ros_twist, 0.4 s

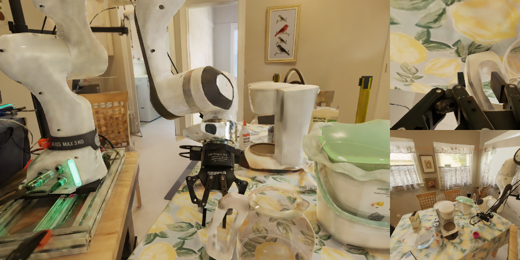R 341 -242 69, -20 -54 -82, 97 -23 -8, 38. Camera 260 -633 383, 12 96 -27, 99 -14 -4

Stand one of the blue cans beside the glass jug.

twist: {linear: {x: -0.001, y: 0.001, z: 0.000}, angular: {x: 0.00, y: 0.00, z: 0.00}}
gripper: {position: 0.038}
